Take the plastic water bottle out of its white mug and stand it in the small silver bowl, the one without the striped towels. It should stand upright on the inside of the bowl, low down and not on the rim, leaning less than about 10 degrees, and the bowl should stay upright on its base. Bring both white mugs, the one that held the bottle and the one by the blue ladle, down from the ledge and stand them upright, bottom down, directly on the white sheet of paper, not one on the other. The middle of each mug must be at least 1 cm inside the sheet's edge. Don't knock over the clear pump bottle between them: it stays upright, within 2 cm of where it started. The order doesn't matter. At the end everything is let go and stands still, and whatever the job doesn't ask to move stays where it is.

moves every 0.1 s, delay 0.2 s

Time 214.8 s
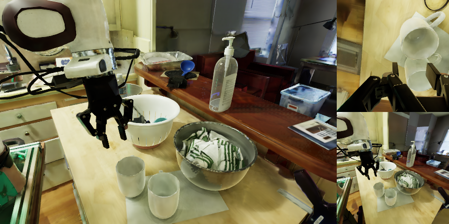C528 R473575347516597483570501571045e355468329

hold
hold
hold
hold
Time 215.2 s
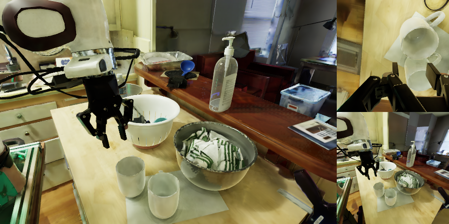C528 R473575347516597483570500571045e355468329

hold
hold
hold
hold
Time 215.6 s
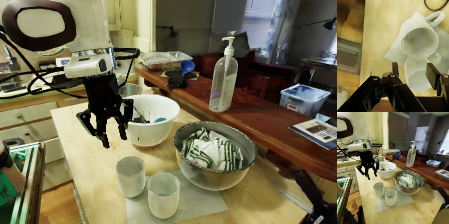C528 R473575347516597483570500571045e355468329

done
